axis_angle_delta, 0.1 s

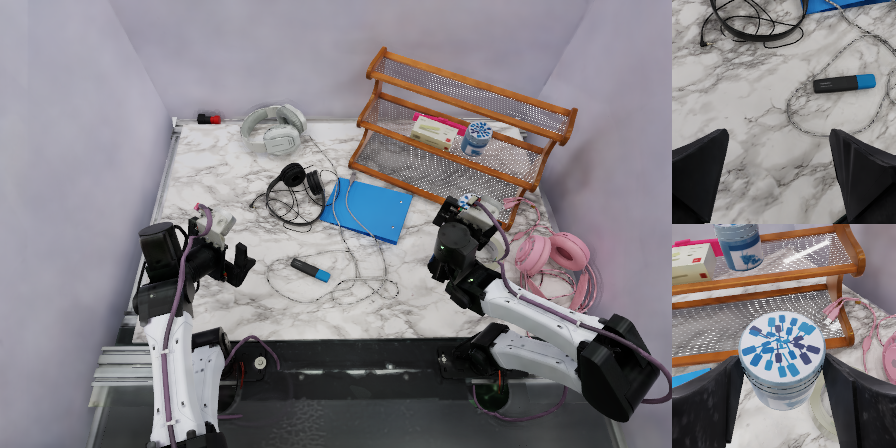R 291 -265 204, 85 -52 -5, -53 -85 -7, 64. L 207 257 181, 72 -49 -49, -54 -84 4, 87. Camera -167 45 956, 49 -1 -87, -1 -100 1

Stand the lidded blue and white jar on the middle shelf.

right position: 2.5 -3.5 4.8; rotation: -0.86 0.21 0.46 5.3; gripper: 2.3
left position: 0.0 0.0 0.0; gripper: 8.7
